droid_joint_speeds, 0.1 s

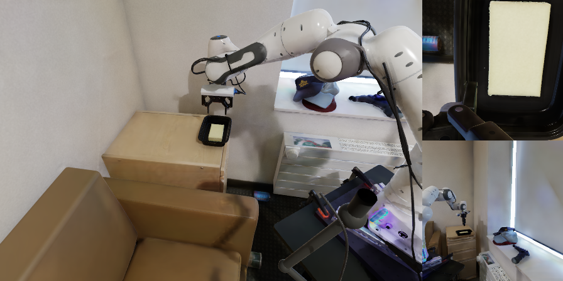R joints 20 53 -5 -70 5 123 50, 724 221 135, 0 0 -100, 62 79 0, 79. Camera -91 704 776, 66 -37 -65, -48 -88 0

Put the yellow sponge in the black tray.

done
